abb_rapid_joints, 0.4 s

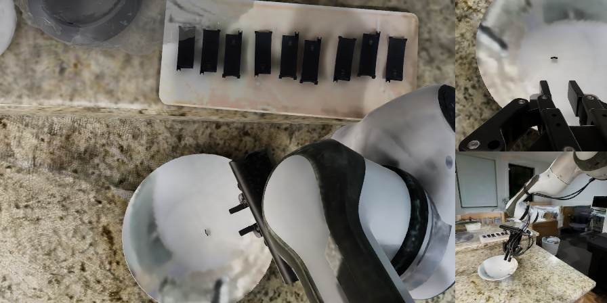R joints -2 28 11 -108 33 120 51, 555 204 49, -26 51 -82, 89 45 0, 26. Camera 554 222 803, 12 1 -99, 3 -100 -1
MoveAbsJ [-1.5,28.1,10.9,-107.9,33.2,120.0,51.4], vmax, fine, tool0;
g_MoveTo 26.0;

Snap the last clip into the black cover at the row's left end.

MoveAbsJ [17.9,18.7,4.0,-118.5,3.0,138.1,82.6], vmax, fine, tool0;
g_MoveTo 25.7;
